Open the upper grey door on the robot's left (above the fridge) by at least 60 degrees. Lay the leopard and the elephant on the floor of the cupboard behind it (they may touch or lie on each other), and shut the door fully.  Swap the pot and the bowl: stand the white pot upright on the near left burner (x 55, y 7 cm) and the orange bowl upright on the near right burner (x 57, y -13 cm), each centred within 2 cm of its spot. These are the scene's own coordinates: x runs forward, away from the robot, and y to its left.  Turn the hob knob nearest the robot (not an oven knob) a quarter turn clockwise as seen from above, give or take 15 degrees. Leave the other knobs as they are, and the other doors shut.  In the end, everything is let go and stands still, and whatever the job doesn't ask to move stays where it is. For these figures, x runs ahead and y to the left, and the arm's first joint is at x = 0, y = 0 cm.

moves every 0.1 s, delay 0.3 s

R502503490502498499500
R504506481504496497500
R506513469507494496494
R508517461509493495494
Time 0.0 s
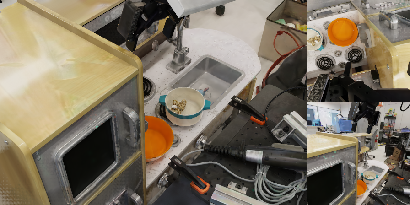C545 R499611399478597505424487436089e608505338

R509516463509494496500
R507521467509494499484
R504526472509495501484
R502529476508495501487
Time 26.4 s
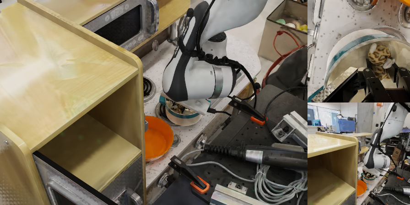C545 R520720461480597517409475533031e563563413

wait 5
R503487498
R506475496
R510454490
R513437485500499500490
R511430470501495498490
R509428456501492497490
R503435440501488495490
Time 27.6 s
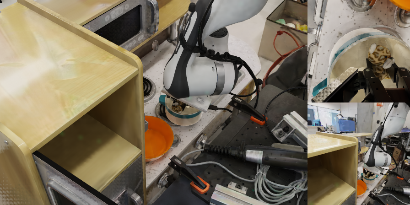C545 R521714460480596518409475533031e564557411

R500442431501485494490
R499447428502483493490
R498449429503482493490
R498449431503482493490
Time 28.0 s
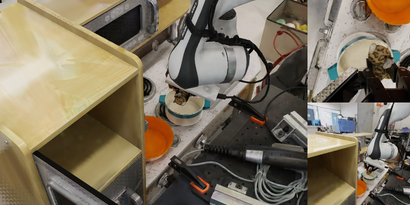C545 R521695449481596518406477525031e565540400

R497449432503482493490
R497456439502483495490
R495462446501485497490
R496468452500487498490
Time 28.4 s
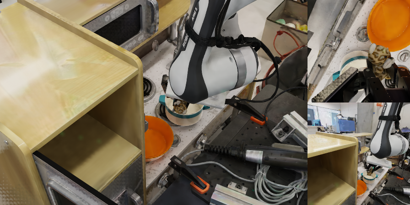C545 R519682428485597519402483509030e561526381

R498478468500490498490
R496481468500491499490
R493483466500491500490
R490483461500490501490
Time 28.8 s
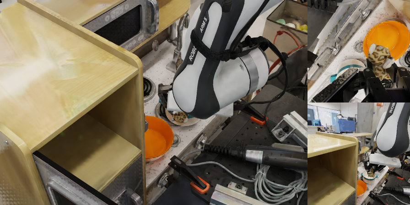C545 R517672411486597520401486496030e564516361

R490485467499492502490
R488487465499493503490
R487488464499494504490
R485487460499494505490
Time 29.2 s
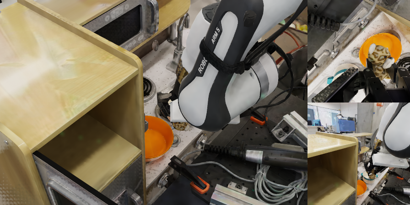C545 R516667401485597520402487489030e567513352

R486489469500495505490
R483489468500495506490
R481490468501495507490
R477490463501495508490
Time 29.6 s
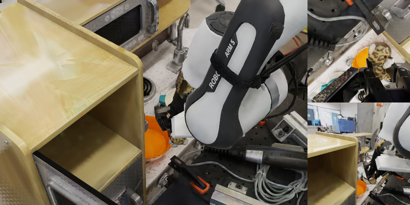C545 R514665388481597517403484483030e571511347

R480491471501495507490
R472495476502495508490
R464498481503494509490
R458501483504494509490
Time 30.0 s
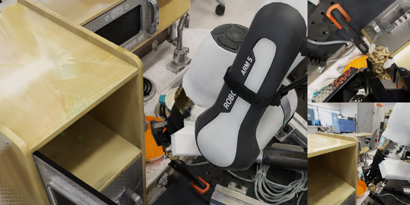C545 R511664377476596516404480480030e573510345

R453507491505494508490
R446513498506493508490
R446517503506494507490
R444521509506495506490
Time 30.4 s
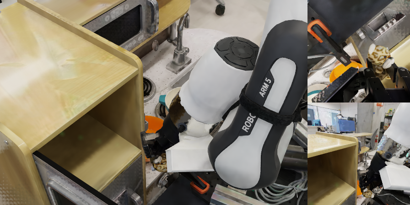C545 R503662369468593516407472475030e571511344

R442523510506495506490
R444522509506495506490
R443523509506494506490
R442523508506494506490
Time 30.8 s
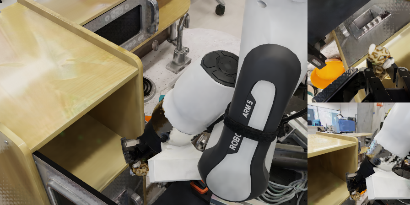C545 R492664368460590518411467469030e562516343

R445522507505494506490
R446522507505494506490
R450521507505494506490
R455520507505495505490
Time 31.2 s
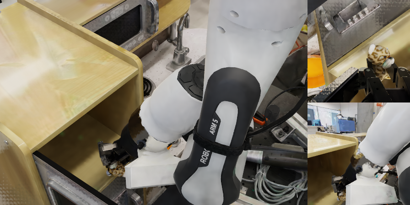C545 R479667370455587521414464464030e552523342

R460519506504495504490
R467516504503496503490
R471514504503496503490
R475512504503496503490
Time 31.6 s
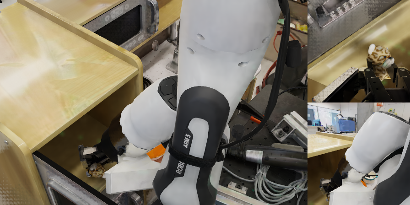C545 R468671372450584522417461460030e544529341

R477511504503496503490
R478511504503496502490
R479511504503496502490
R479511504503495502490
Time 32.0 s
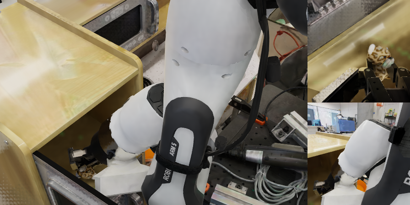C545 R462673372448582523418460458029e541533340

R481511504503495502490
R484510504502496501490
R487509504502496501490
R488508503502496501528
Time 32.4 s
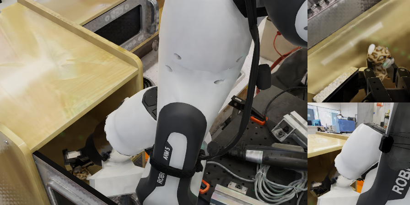C545 R459674373446581524419459457029e539535340

R489508502502496501528
R490508501502497500528
R492507502502497500519
R494505501501498500511
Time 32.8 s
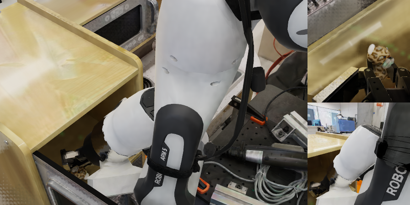C545 R458674373446581524420459456033e538537340

R497503501
hold
hold
R501498499
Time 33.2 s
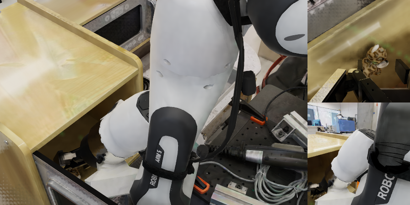C545 R456676374445580523421459454057e537539341

R501498499
R501498499
R501498499
R501498499
R501498499
R501498499
R501498499
R501498499
R501498499
R501498499
R502499499
R502500499
R503501500
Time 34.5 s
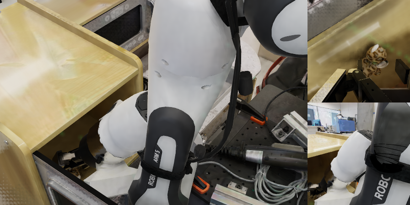C545 R455676374445580523421459454057e536539342

R503501500
R502500500
hold
hold
hold
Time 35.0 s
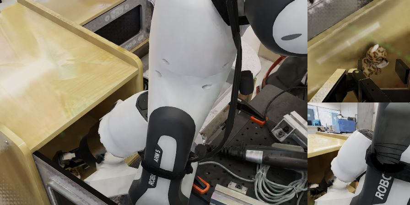C545 R455676374445580523421459454057e536539342

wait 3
R509493496
R517485492
R530481489499500497500
R540478489499500496500
R547478491499500494500
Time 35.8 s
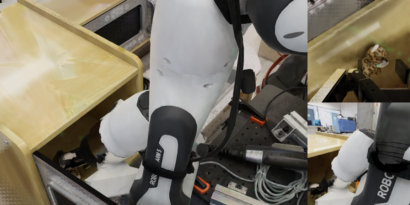C545 R456675373445580523421459454057e537538342

R551481494498500492500
R553483495498499491500
R553483496498499491500
R541486498499499493500
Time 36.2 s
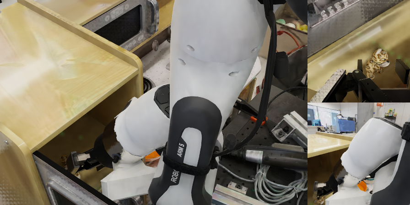C545 R466671369448583521420461453057e543531341

R541486499499499493500
R542486501498499493500
R546486502498499492500
R536487503499499494500
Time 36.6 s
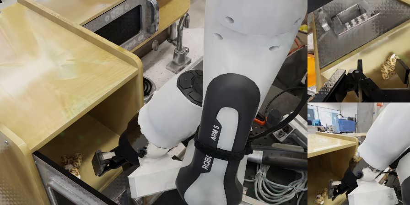C545 R480668366455588518418467453057e552522342

R534487512499499493500
R534489520500498492500
R536490527500497491500
R527490523500498494500
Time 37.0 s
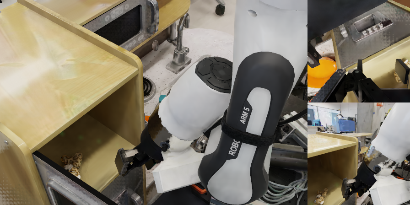C545 R493666366462591515416473453057e561516344

R521492528500498495500
R517494534501497494500
R517496543501496493500
R511496539501497495500
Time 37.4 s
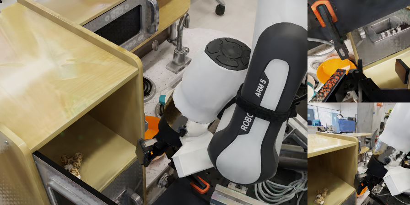C545 R504665372471595514415481451057e569512347

R509496540501497496500
R508497542502496495500
R510498548502496494500
R505498542502496496500
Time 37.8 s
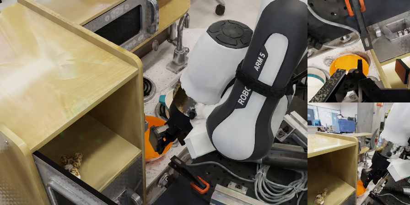C545 R511665381478597513416488448057e573510350

R502499543502496497500
R503501546502496497500
R506502552502495496500
R503503546503496496500
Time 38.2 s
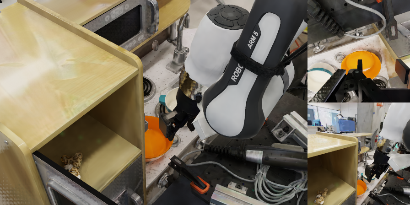C545 R517666391484598513417493445057e575510353

R502505548503496497500
R501509549503496497500
R503512554503495497500
R502512548503496497500
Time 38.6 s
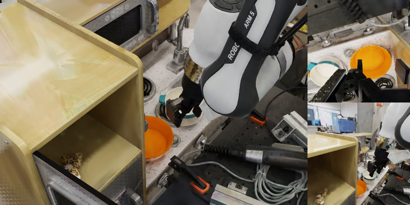C545 R521666402487598512419496442057e576510358

R501515549502496497500
R500517549502496498500
R499519553502495499500
R499517547502496499500
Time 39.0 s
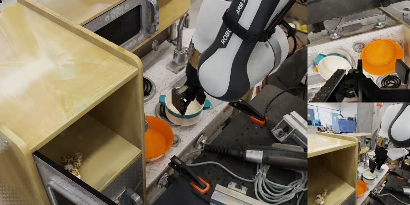C545 R525668413489598513421499439057e574512364

R498518549502496500500
R497520549502496501500
R497522553502496501500
R497520546502497501500
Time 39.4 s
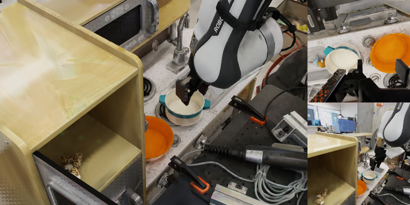C545 R527671425490599513424501436057e573515371

R497521548502496501500
R496522549501496502500
R496524553501495502500
R497522547501496502500
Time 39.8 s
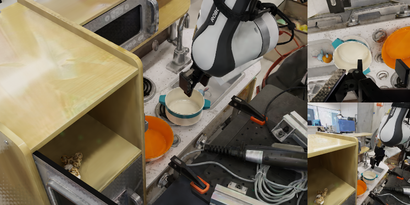C545 R530674436489598514426501433057e573518380

R498524547501497501500
R497526547500497501500
R497527550500496500500
R496524543500497501500
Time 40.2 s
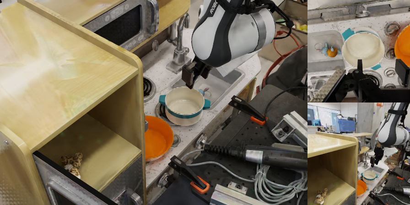C545 R531678448488598514429501430057e574523388

R498527545499497500500
R498529546498497499500
R499532550498497499500
R497528543499497499500
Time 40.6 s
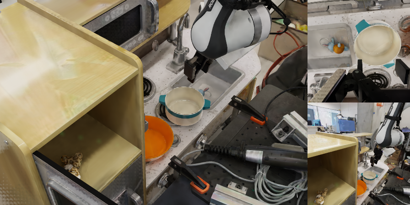C545 R533682458488598514431502428057e575528396

R498532543498498498500
R499535544498498497500
R500537548497497496500
R500533543498498497500
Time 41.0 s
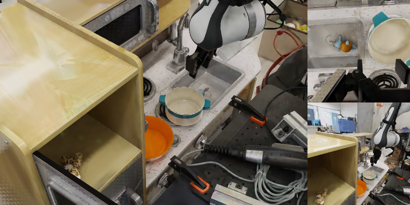C545 R535687469490599511433502425057e575535403

R501536544498498496500
R503539544497498495500
R503542547497498495500
R501537541498498496500
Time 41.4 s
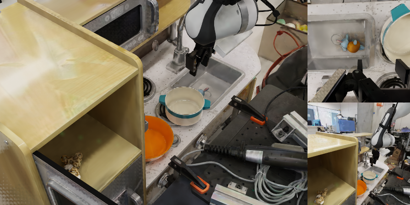C545 R536693478494600507435502424057e574542408

R500542537499498497500
R500544532499498497500
R500544528499499498500
R500542526499499498500
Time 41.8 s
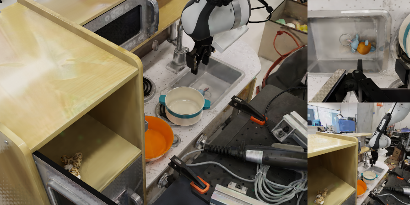C545 R539700488500600504437503423057e573552413

R499537523
R499529518
R498526514
R498524511
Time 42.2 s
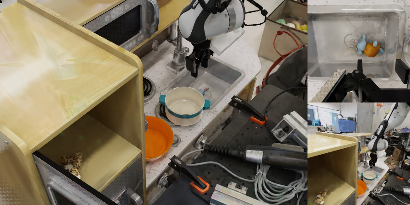C545 R540709493503600502438503422057e571561417

R499523509
R499523508
R500523508
R500523508
